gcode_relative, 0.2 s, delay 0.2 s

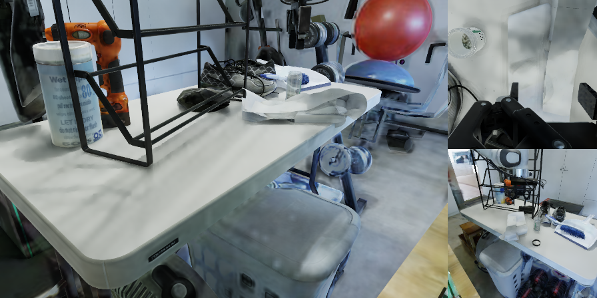R 591 -84 191, -7 1 -100, -79 61 6, 68. Camera 64 648 280, 68 -60 -42, -66 -75 1

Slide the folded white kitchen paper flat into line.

G91 G1 X0.5 Y-0.3 Z-1.0 A-0.1 B-0.1 C-0.1 S89.0
